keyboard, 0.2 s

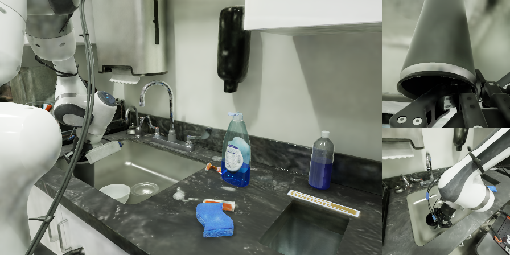R -451 407 936, -54 79 30, -47 1 -88, 15. Camera 407, 0 27 96, 100 0 0

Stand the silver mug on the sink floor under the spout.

> r5 x15
